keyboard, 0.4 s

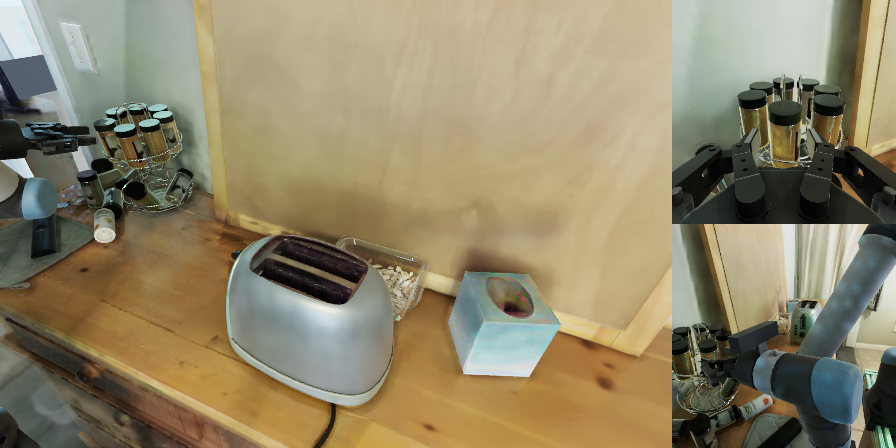R -535 312 744, 69 17 71, 71 3 -70, 51. Camera 526, 3 57 82, 100 -5 0

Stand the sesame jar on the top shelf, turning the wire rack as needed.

> a9 r2 s9
